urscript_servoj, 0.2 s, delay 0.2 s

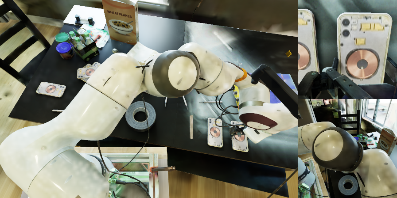R joints -33 75 -56 -84 68 122 84, 173 -672 28, 0 -1 -100, -17 -99 1, 76. Camera -10 -188 809, 44 -3 -90, 0 -100 4
servoj([-0.5831, 1.3107, -0.9751, -1.4666, 1.1876, 2.1251, 1.4706])
rq_move(37)

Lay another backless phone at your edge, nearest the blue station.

servoj([-0.6177, 1.3559, -0.9606, -1.3964, 1.1882, 2.1157, 1.5024])
rq_move(153)
